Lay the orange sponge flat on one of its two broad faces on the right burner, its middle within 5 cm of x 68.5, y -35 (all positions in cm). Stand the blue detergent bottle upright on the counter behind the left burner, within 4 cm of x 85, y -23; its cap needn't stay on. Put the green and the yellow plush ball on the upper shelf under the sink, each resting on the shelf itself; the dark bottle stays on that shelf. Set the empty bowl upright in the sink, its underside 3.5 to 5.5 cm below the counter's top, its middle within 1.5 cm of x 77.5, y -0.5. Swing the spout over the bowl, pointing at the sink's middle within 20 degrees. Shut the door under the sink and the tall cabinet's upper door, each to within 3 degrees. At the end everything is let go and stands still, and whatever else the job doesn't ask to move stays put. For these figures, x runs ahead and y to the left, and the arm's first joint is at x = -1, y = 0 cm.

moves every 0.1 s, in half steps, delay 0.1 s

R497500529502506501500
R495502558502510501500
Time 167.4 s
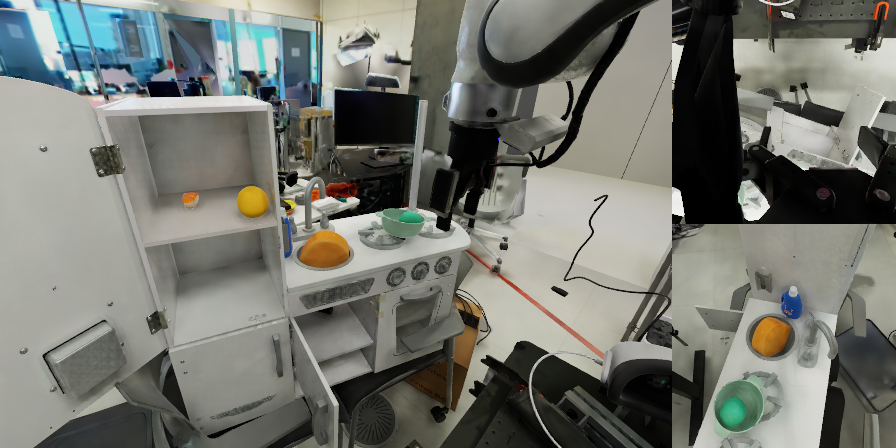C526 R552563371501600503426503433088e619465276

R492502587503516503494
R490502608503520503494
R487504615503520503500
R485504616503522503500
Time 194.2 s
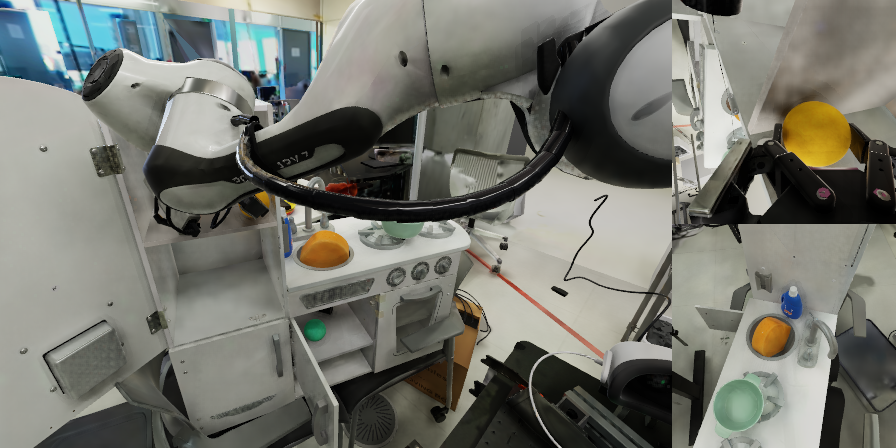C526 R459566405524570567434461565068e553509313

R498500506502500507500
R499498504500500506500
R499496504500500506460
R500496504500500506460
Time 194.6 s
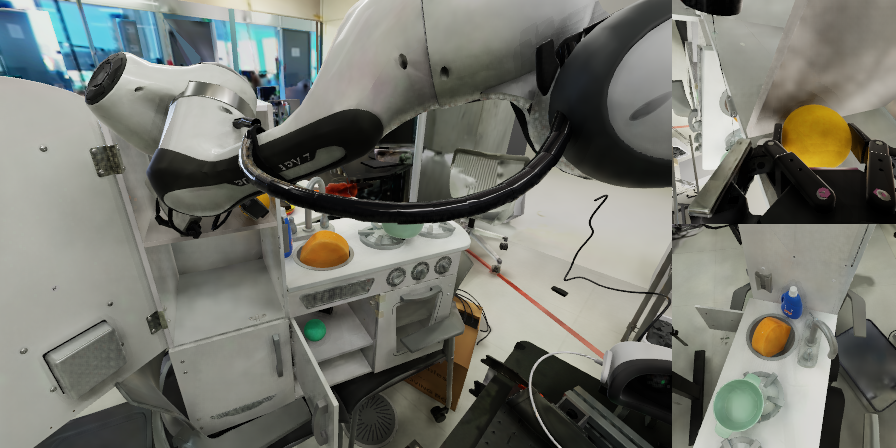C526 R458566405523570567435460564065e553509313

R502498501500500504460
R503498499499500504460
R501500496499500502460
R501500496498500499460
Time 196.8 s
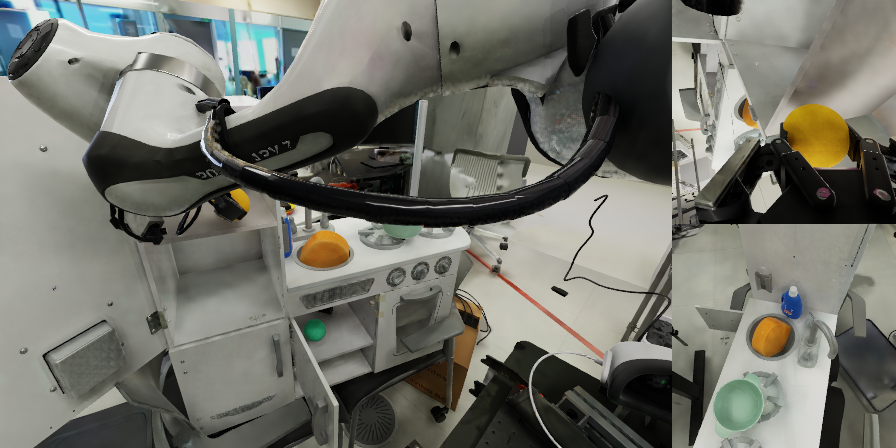C526 R451561388521571567433461563056e551507307

R479494421
R483492433
R498504433507492494490
R515518433510482487490
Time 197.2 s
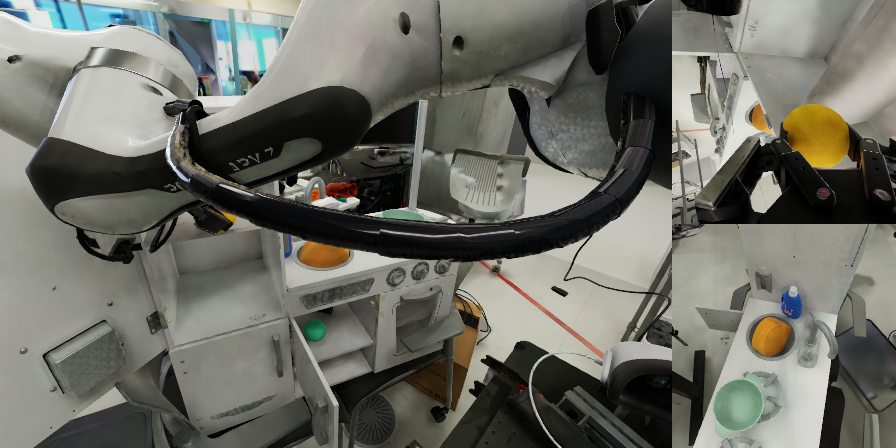C526 R447562377521571567433461563056e550506303

R523518451510482487490
R542524474514474482490
R557528497515466478490
R575538516516458474490
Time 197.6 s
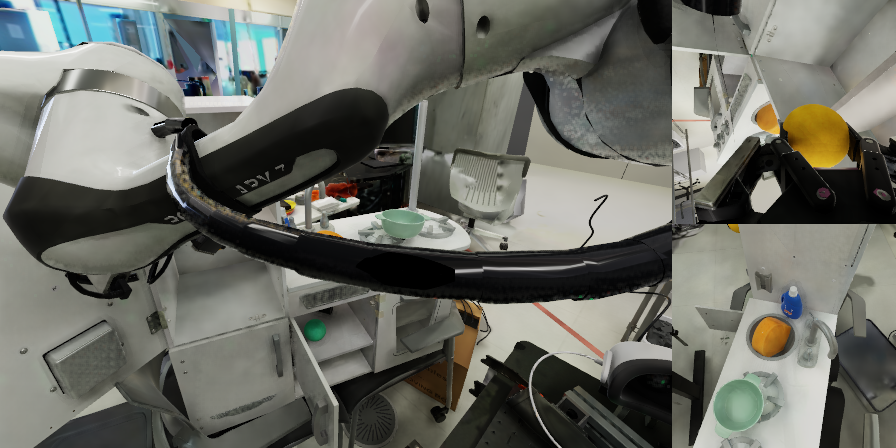C526 R450567370521568570423467555056e553501301

R588544528515452472490
R597546531514450469490
R600544530512450468490
R599542526512450468490
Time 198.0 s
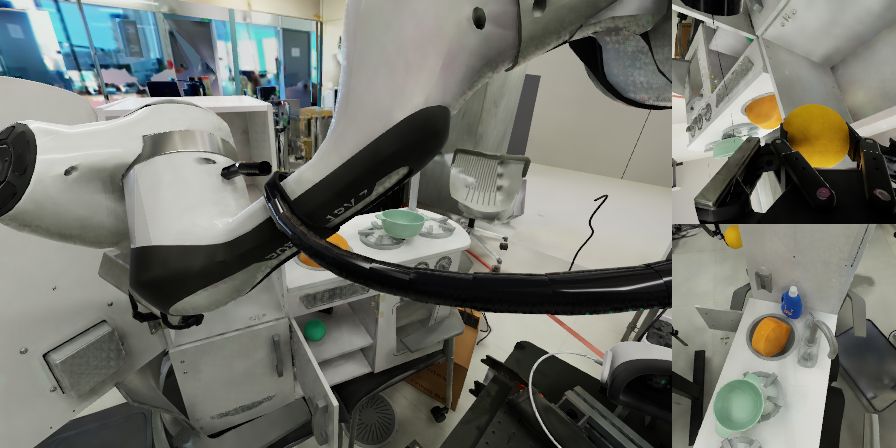C526 R460576374515561578409477535056e560492301

R596542523512448468490
R593542519512448468490
R593544519510448468490
R592544519510448468490
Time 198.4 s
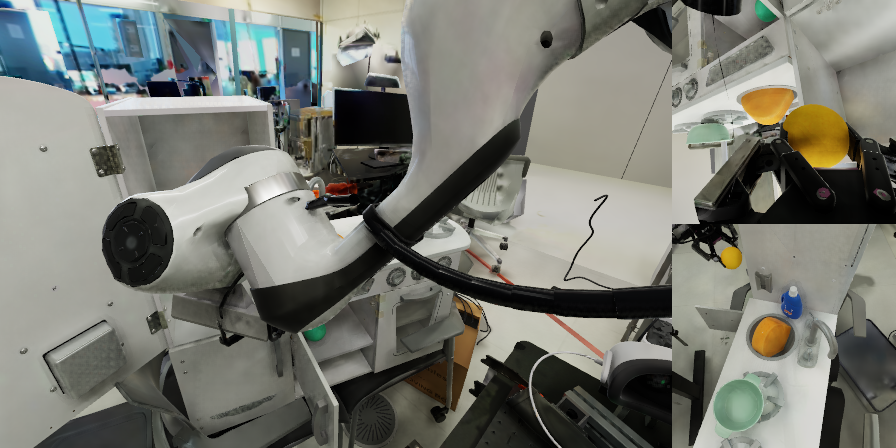C526 R472584379506554584401492513056e567486302

R590544518510450468490
R587544514509450467490
R585546514509450467490
R562530507504462478490
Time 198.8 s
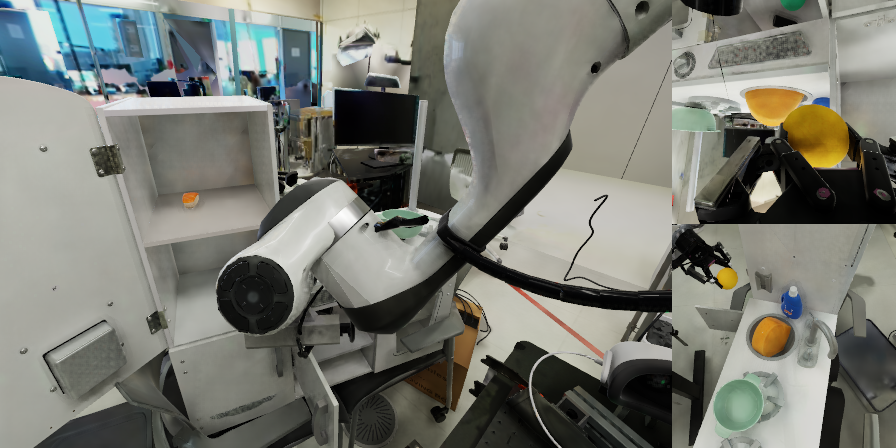C526 R483591382498549587400507493056e572482302

R560532506504464480490
R557536507504464480490
R555538508504466480490
R560550512501470481490
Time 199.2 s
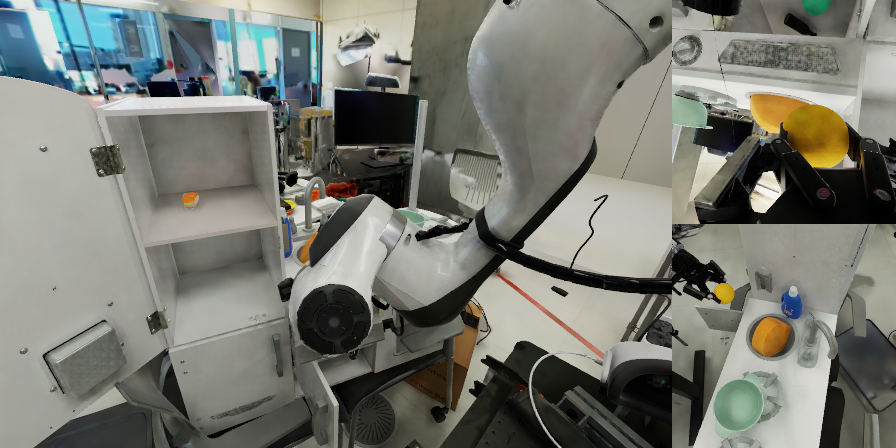C526 R493598385488547588405521476056e575481303

R561556515499474485490
R560564517501474486490
R545554511499480491490e496506509
R539564511497484492490
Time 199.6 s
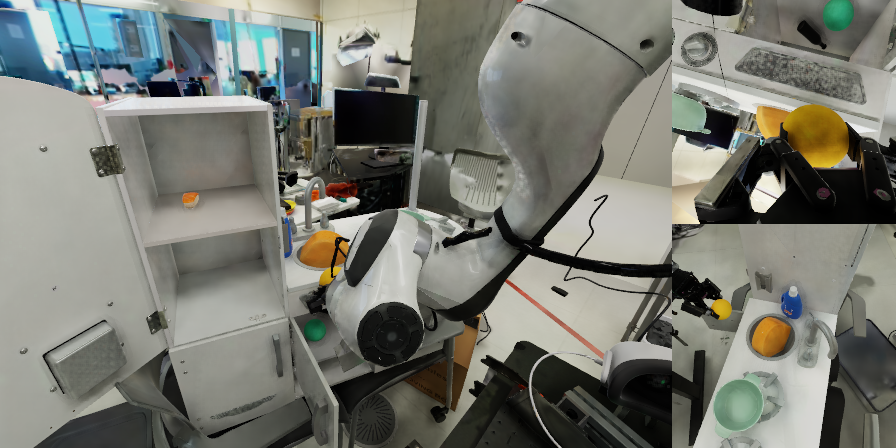C526 R502606389483546587411531467056e576481306

R534572511495488496490
R534582513497488497490
R526572510496490499490
R525578514496496500490
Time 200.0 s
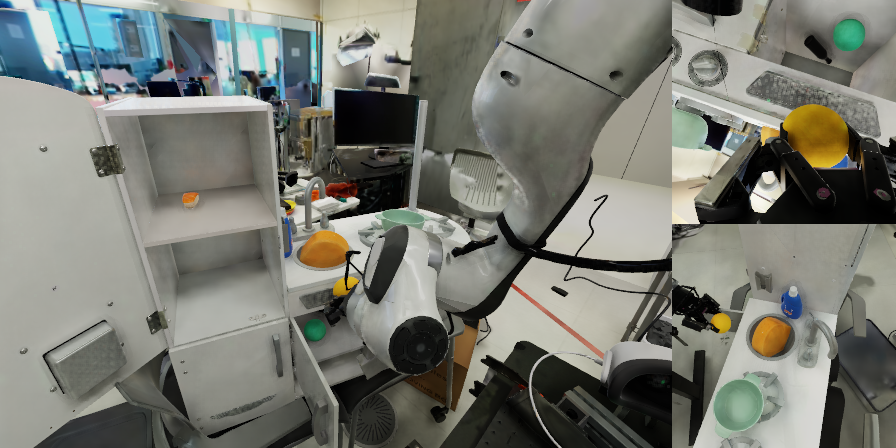C526 R508615391482547586413534463056e574484309

R525580518497500503490
R525586525498504506490
R516572525498502506490
R512580530497504507490
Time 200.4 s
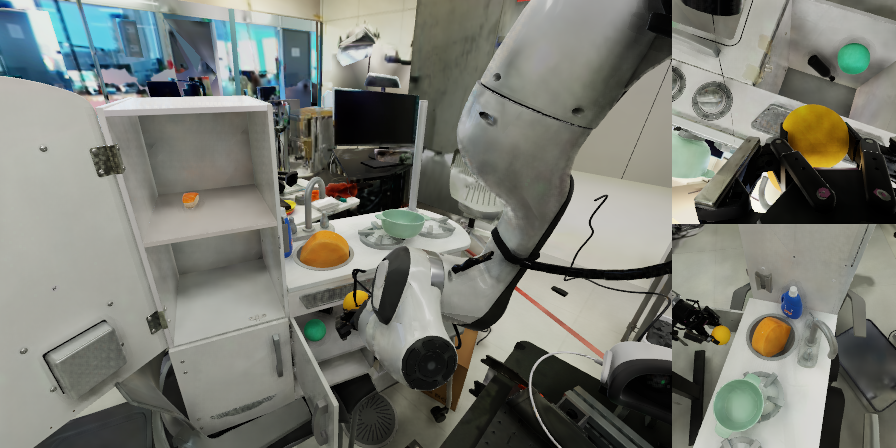C526 R513624393484548586412533465056e570488312

R510584536498506510490
R512592541498508512490
R508578535498506510490e482562553
R500582543500506511490e484570558
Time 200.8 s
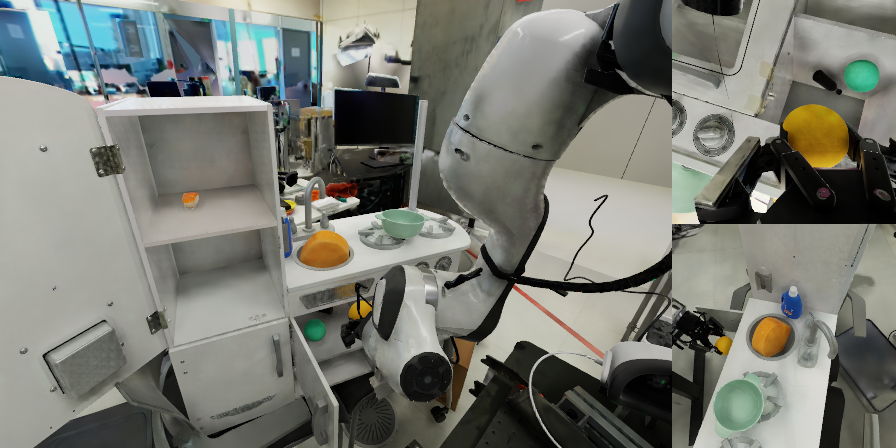C526 R517635397486548586410530469056e567495318

R494582549501506513490
R489590556502506516490
R486576546501504513490
R476578551502504516490e496584561
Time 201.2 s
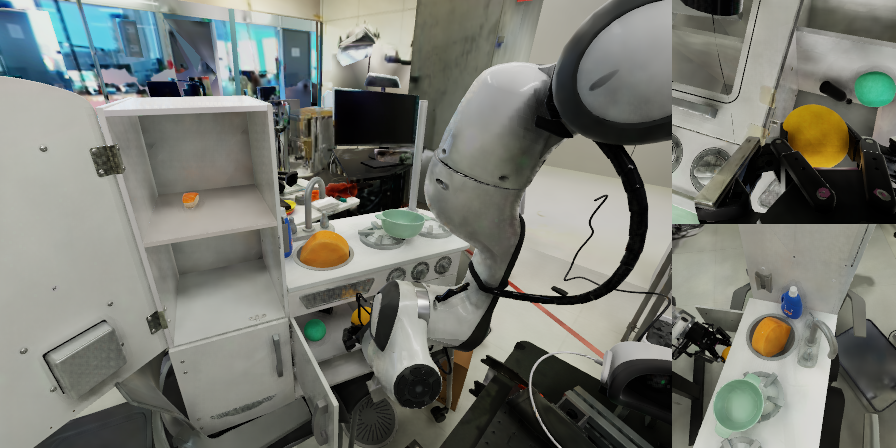C526 R518646404489546588407526475056e564506326

R467574558504504517490e501592563
R461578566507504520490
R469568559504502517490
R468572560507502516490
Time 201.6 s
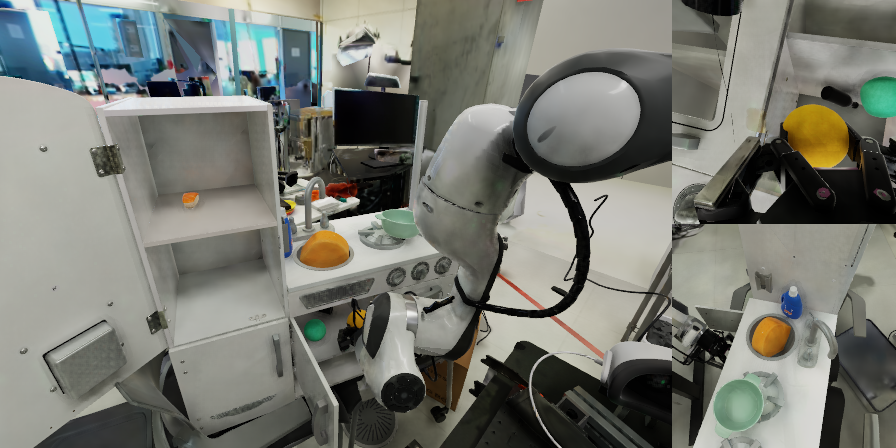C526 R515653412489543590405521479056e564516332

R465570557507500516490e514598553
R460566558507500516490e518600552
R466566553505500515490
R478552541503500510490
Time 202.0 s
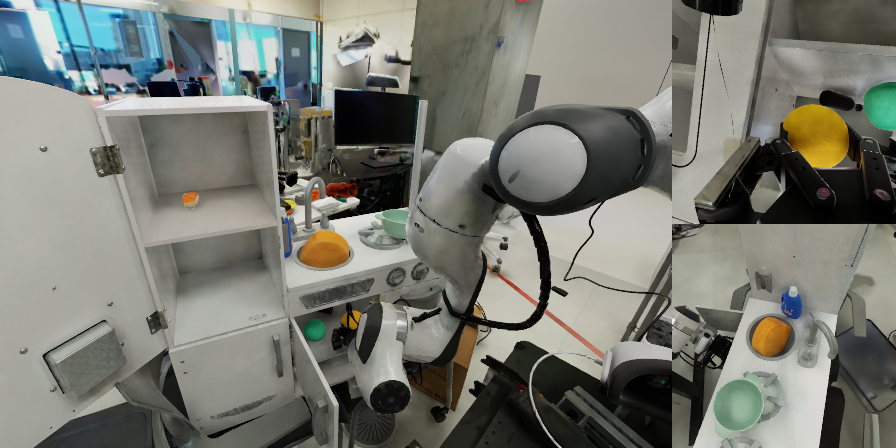C526 R512661419489539591403515481056e564527338

R481546533502498507490
R477538525e523556530
R476536523e527552530
R481534521
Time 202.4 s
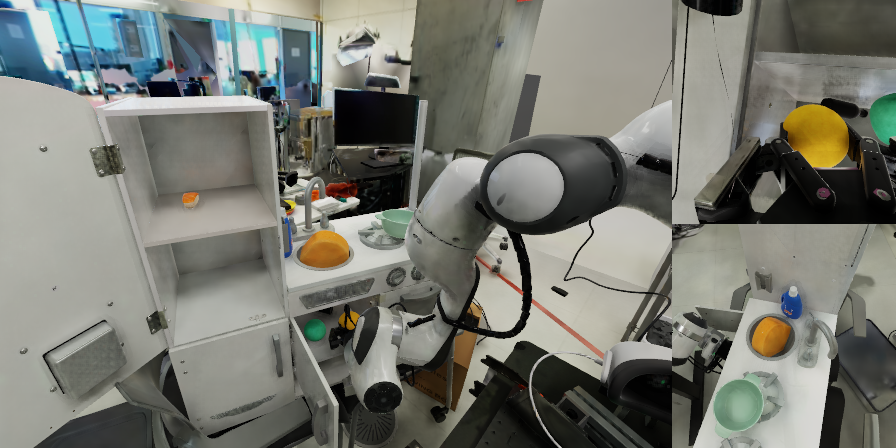C526 R510664423488538592402513482056e566534341

R488534521
R488532519
R484530513
R482530512e516542515
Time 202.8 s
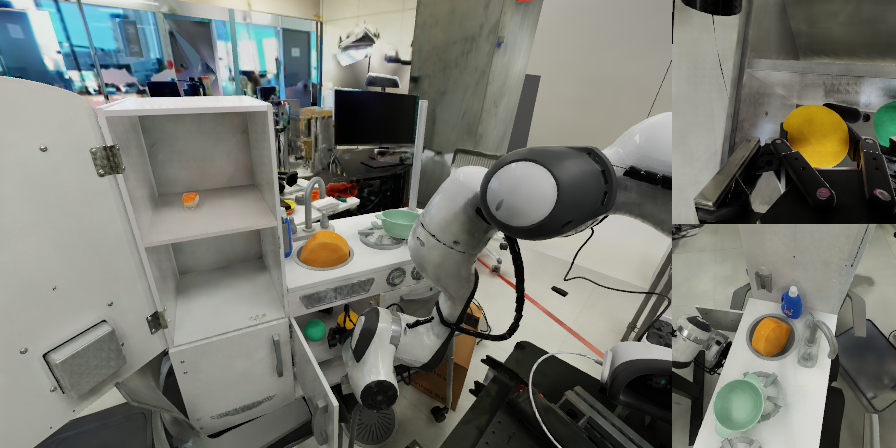C526 R509667426489537592402512483056e568538343

R484528509e518538515
R489526506
R493520506
R495518502500496500514
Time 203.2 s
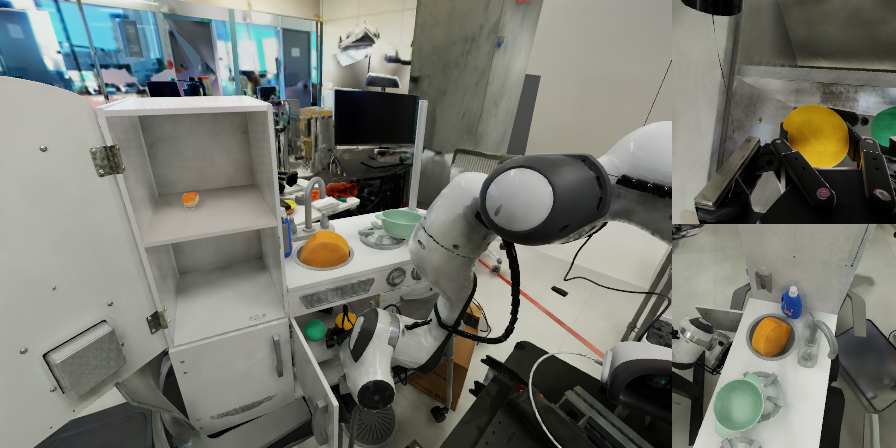C526 R508669427489538592402512483056e569541345

R492514499500496500511
R492514499500496500511
R494512500500496500506
R497510501
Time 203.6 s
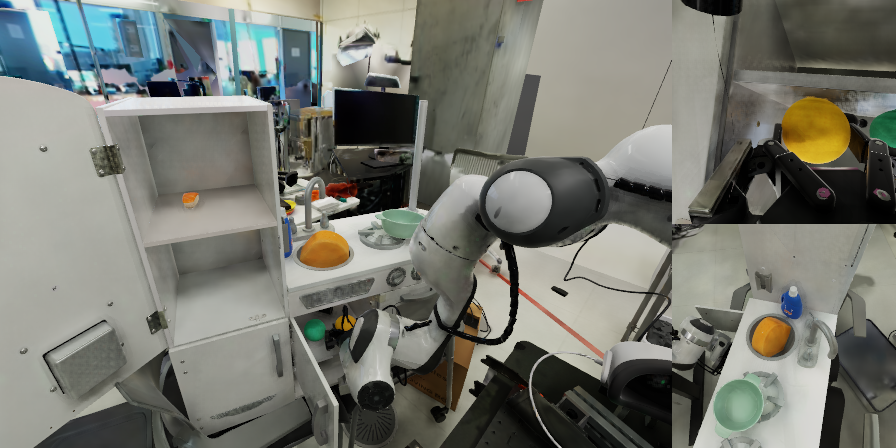C526 R507670427488538592402512482067e570542345

R499506502
hold
hold
hold
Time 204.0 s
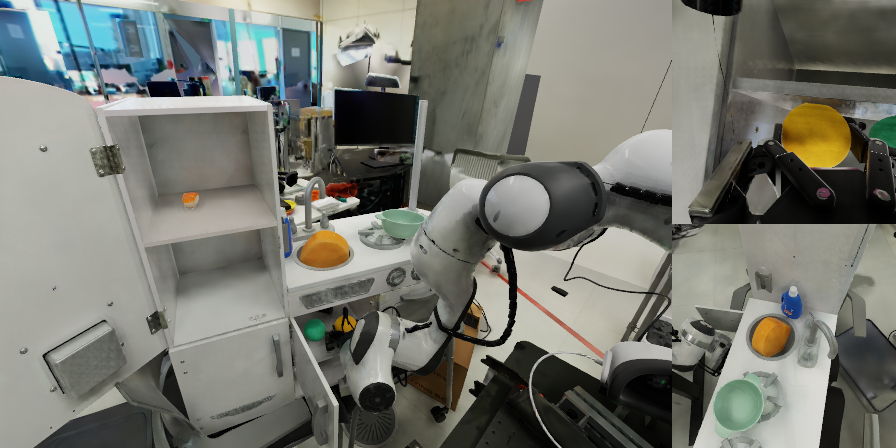C526 R507671428487538592403512481067e570543345

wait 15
R506480472
R510464448
R523434414496498494500
R533406393495496492500
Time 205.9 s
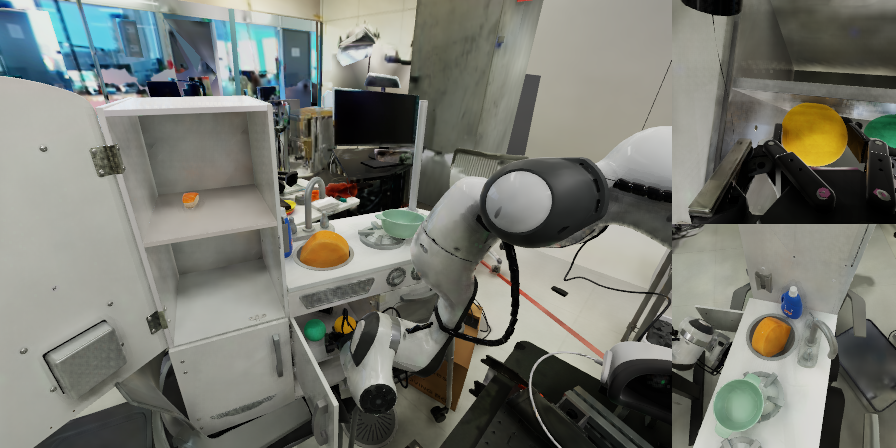C526 R507670423486539591403513480067e570538345

R552382383489494483500
R549400412493496484500e531366482
R561390416491496479500e542356474
R551386413483498476493
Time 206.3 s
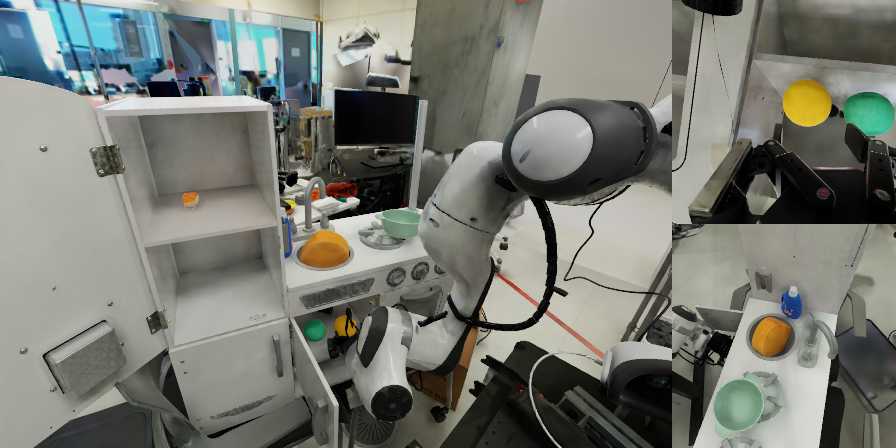C526 R510658409485544588405518475067e572522342

R542376403477500472493
R513364396470504473482
R489354395468508477487
R469356398468510479476
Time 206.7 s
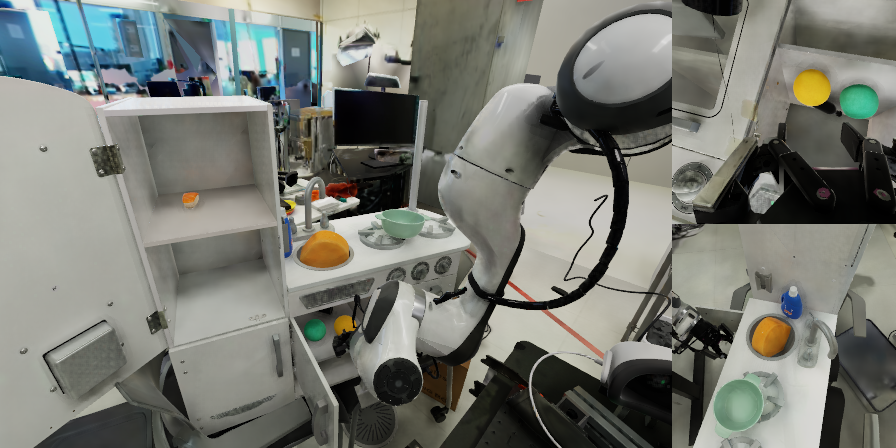C526 R512642396494558581407527474051e577505336

R457362402467512481485
R454392413469516486475
R453420424474518490483
R454444431476518495488
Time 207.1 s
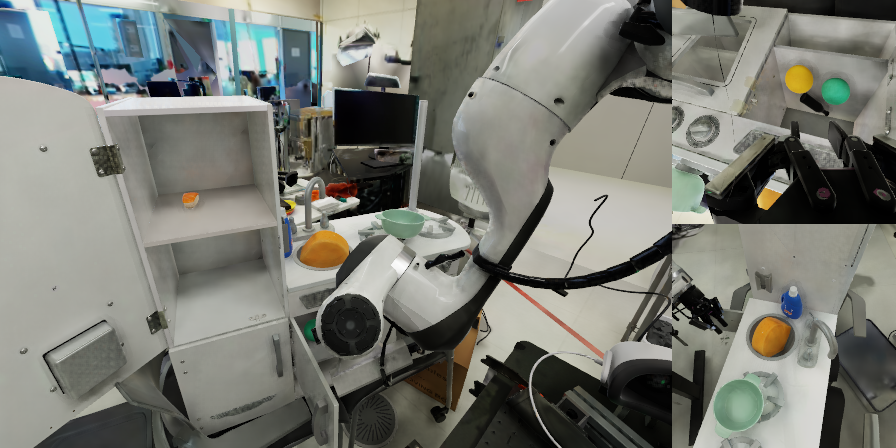C526 R505626383503569572408530475033e580492327

R464468454484514496493
R456482459489520500489
R448492456490524503489
R435496447490530505491
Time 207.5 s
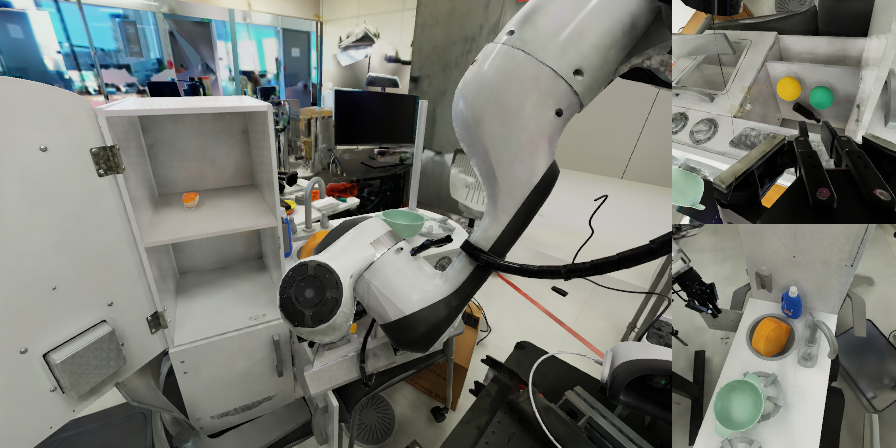C526 R498620373509576564406528480012e579490323

R442502456492524503500
R438516454492526505490e447538499
R438530454493530508490e442548501
R432538450492536510490
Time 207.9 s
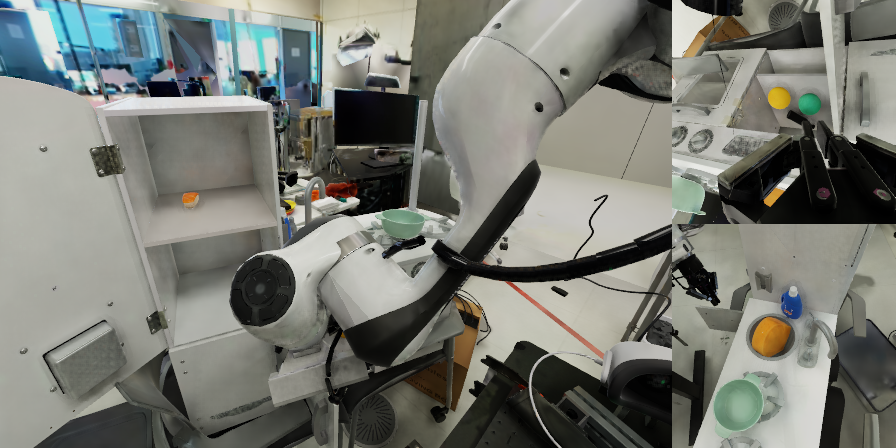C526 R490620365512580559404524487003e574493322

R445534464495530507500
R459556478497524503500
R474578490497520501500
R483598495497518501490
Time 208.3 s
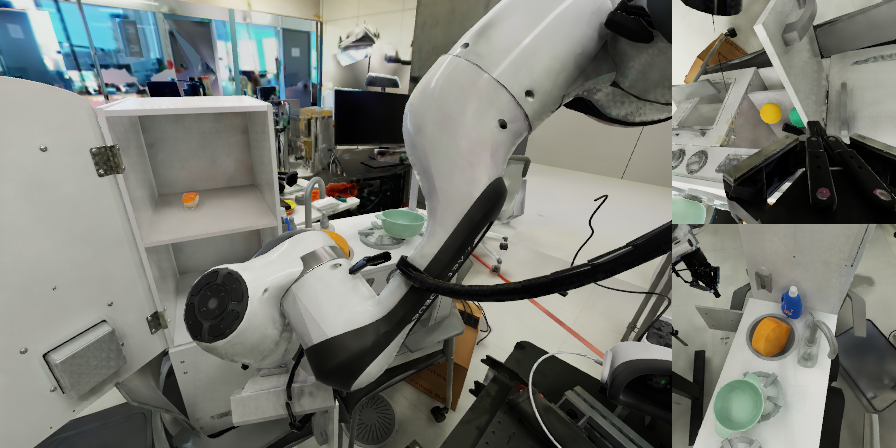C526 R483626359514582556402520496002e568498323

R487580499500516500498
R508572514502512501498
R528562528504508501500
R534550533504506501500
